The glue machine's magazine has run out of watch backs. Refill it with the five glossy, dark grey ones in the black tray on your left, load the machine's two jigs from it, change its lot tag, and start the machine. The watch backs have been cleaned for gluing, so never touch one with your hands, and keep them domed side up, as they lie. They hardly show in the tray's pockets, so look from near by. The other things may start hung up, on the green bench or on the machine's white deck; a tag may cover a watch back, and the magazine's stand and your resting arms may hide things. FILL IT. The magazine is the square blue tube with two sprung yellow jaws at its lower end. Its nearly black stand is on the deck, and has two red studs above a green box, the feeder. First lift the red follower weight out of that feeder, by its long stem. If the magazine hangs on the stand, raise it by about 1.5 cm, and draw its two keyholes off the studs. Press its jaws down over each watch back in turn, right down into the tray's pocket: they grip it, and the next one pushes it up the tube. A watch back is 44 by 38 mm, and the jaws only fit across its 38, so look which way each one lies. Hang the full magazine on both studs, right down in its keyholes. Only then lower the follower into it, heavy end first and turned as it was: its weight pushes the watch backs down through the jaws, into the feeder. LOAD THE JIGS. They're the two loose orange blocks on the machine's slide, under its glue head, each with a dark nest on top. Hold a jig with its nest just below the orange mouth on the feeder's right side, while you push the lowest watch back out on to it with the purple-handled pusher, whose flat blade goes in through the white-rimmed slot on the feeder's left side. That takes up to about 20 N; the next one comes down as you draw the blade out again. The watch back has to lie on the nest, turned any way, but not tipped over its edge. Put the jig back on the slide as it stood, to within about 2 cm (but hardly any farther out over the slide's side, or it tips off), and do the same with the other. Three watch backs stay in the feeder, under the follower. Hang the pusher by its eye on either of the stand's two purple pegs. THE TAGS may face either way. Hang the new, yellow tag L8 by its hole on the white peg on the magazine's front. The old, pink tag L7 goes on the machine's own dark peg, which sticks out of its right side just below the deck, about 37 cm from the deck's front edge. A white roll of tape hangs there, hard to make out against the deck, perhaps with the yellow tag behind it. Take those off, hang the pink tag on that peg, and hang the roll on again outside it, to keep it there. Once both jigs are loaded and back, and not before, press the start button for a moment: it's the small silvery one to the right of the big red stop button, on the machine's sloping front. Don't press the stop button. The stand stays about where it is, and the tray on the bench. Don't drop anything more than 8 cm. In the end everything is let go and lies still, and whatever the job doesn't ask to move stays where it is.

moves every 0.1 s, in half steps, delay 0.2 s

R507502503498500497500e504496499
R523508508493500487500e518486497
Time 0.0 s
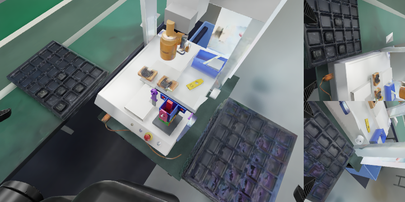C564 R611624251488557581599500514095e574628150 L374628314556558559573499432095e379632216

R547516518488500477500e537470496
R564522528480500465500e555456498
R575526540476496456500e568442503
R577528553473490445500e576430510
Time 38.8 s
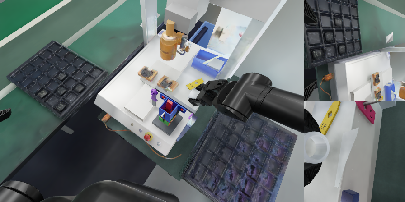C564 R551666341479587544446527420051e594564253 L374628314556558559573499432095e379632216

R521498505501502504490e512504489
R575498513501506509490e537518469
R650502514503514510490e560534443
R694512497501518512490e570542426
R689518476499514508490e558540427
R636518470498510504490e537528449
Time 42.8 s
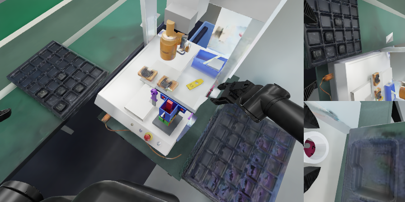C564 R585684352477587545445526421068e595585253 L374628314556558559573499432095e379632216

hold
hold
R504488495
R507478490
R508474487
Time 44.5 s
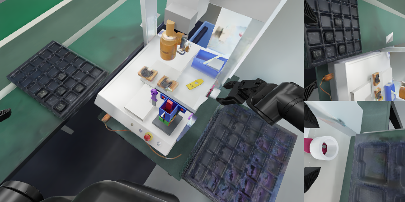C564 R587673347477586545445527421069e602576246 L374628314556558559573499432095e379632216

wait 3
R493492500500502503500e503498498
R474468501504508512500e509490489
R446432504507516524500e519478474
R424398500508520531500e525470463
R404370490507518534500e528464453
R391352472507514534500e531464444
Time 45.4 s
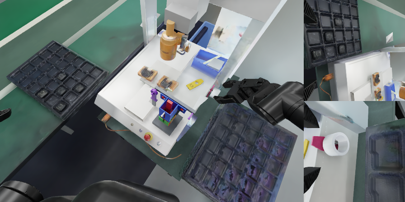C564 R581665346472583549436521427069e604574243 L374628314556558559573499432095e379632216

R388346450506508533500e531466436
R391352430503502528500e528470436
R404370417502498520500e523474439
R418392416502494513500e518480446
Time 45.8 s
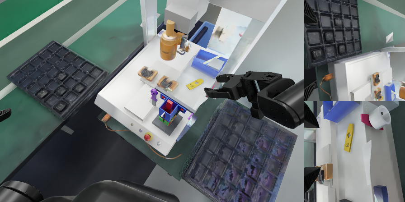C564 R560638338458573554425506434069e610567232 L374628314556558559573499432095e379632216

R442424426500494507500e513488456
R465452454e509494474
R487478482e503498488
R498492497
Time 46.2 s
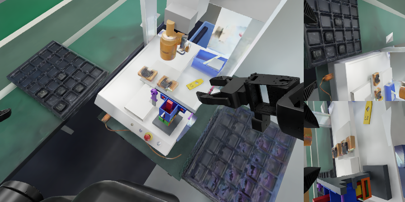C564 R546620323451569553426500432069e614564222 L374628314556558559573499432095e379632216

hold
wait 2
R464500487499494498500e495498511
R390508453497482495500e485494538
R338518417495472493500e474492560
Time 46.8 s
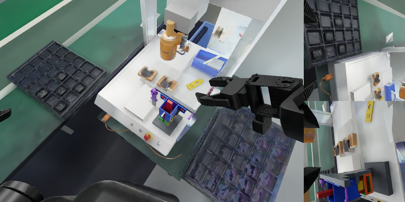C564 R544618321451569553427500432069e614564222 L374628314556558559573499432095e379632216

R365518417495474493500e477494551
R439510455498486497500e489498525
R486502490
hold
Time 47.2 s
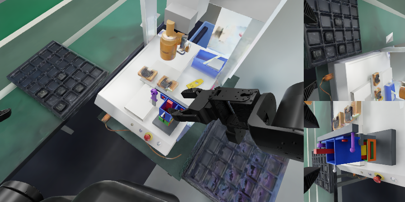C564 R520620308447572543438501422069e610562230 L374628314556558559573499432095e379632216

hold
hold
R495508503500500500485
R490514507498500501485
R490518510498502501473
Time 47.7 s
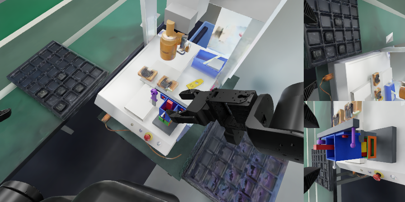C564 R519620308446573543438501421069e610562230 L374628314556558559573499432095e379632216

R493518510500502500480
R491518509500500500471
R491518509498500501479
R495512506498500501462
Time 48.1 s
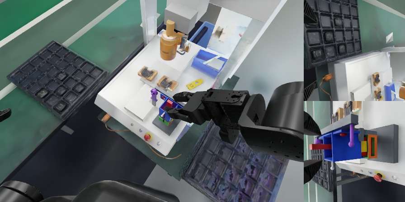C564 R517623309446572543438500422044e609563232 L374628314556558559573499432095e379632216

R500506503499500498471
R501502502499500498482
R500502500500500500490
R500502500500500500490
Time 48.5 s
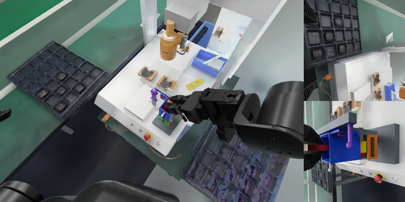C564 R516625311446572543438500421010e608564234 L374628314556558559573499432095e379632216

R500502500500500500490
R500490500
R500478500
R498468501
R498462504
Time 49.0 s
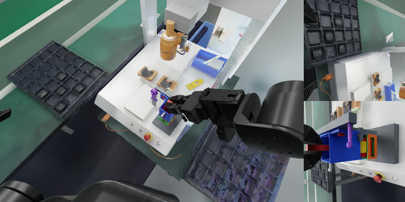C564 R516624310446573542438500421010e608564234 L374628314556558559573499432095e379632216

R498462504
R498462504
R498464504
R498462504
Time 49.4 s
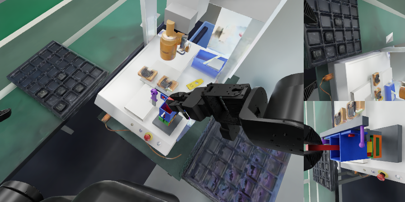C564 R516619310446573542438500421010e608561234 L374628314556558559573499432095e379632216

R498462504
R496462505
R498462504
R498462504
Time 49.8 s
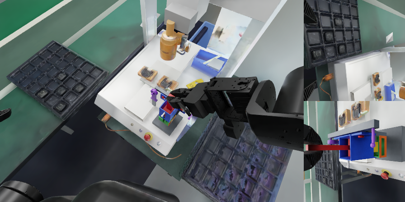C564 R516613310446573542438500421010e607558233 L374628314556558559573499432095e379632216

R498462504
R497462502
R498462504
R496462505
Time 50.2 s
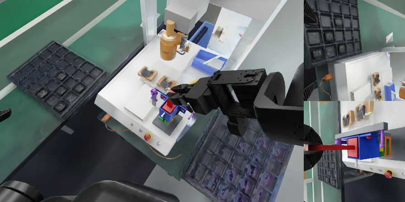C564 R516607310446573542438500421010e606555233 L374628314556558559573499432095e379632216

R496462505
R498460504
R498460504
R498462504
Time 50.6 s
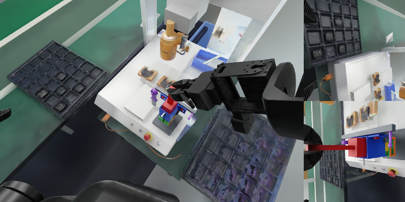C564 R516601311446573542438499421010e605552233 L374628314556558559573499432095e379632216

R497462502
R497474502
R497486502
R498494501
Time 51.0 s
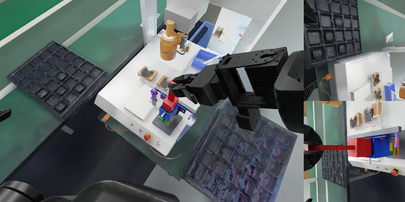C564 R516595311446573542438500421010e604549233 L374628314556558559573499432095e379632216

R498494501
R498494501
R498494501
R498494501
R498496501
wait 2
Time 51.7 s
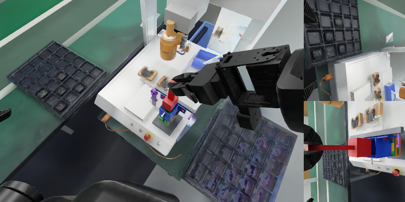C564 R515594311446573542438500421010e604549233 L374628314556558559573499432095e379632216

hold
R509494489e507506490
R534482458498496504490e529522462
R568476420499494506490e553544426
R596480400e562560397
R604492394503502498490e552560387
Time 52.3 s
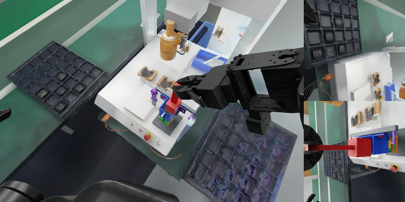C564 R520591305444572541440498420010e607552227 L374628314556558559573499432095e379632216

R595504410503506493490e536550398
R563508440501504492490e518532433
R524506475e506512474
R505504494
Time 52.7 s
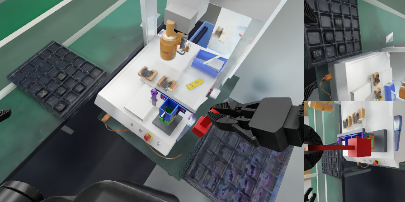C564 R539590286445572542438500421010e617562208 L374628314556558559573499432095e379632216

R502504499
R503504500
R503504500
R503504500
R502504499
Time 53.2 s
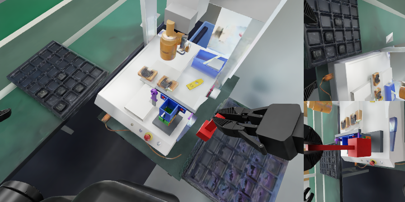C564 R541590284446573543438501421010e617563205 L374628314556558559573499432095e379632216

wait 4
L503498505501502502500e497498502
L517492517503508505500e489488505
L538486537507516513500e477476509
L562482549510524517500e467464516
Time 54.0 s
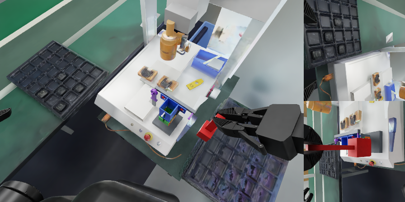C564 R541590284447573543438501421010e617563205 L375627315556558559573500431095e378631216

L589480557513532518500e461456521
L613482559513536515500e457446529
L638488556514540512500e457438536
L661494543513542508500e459432542
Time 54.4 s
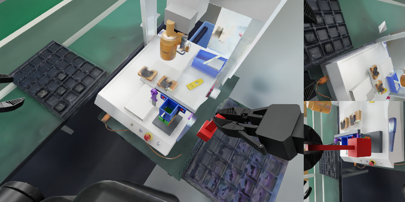C564 R541590284447573543438501421010e617563205 L389623326560559554559513420095e372623220

L676504527510542500500e462430547
L684512506505540494500e468428552
L683520487498534487500e475430557
L674524472491528484500e483432562
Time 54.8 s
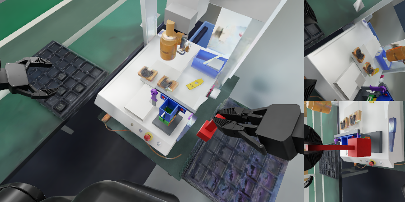C564 R541590284447573543438501421010e617563205 L422620335572555541534524409095e364610229

L657530462486522480500e490438561
L636532457482516481500e497444558
L612538457478508483500e502452555
L591534462480504485500e505460548
